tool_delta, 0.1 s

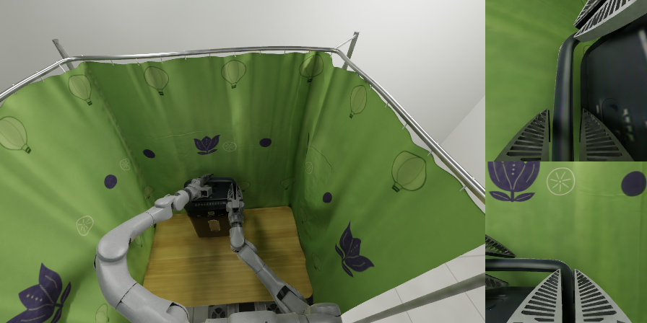R -55 988 754, -7 -5 100, 100 1 7, 18. L -195 988 800, 38 48 79, 3 85 -53, 51. Camera 1428, -1 72 69, 100 1 0

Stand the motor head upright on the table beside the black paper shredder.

R500500500500500500482 L500500506500500500501
